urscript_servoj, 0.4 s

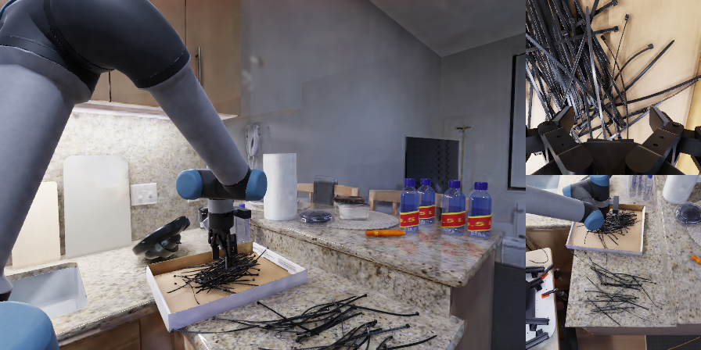R joints -157 -66 106 -129 -90 30, 473 343 73, -1 0 -100, -14 -99 0, 85. Camera 43 -302 384, 68 73 -7, 73 -68 -2
servoj([-2.7467, -1.1600, 1.8546, -2.2585, -1.5696, 0.5314])
rq_move(0)

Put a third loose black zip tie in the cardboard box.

servoj([-2.7450, -1.1818, 1.8416, -2.2284, -1.5699, 0.5330])
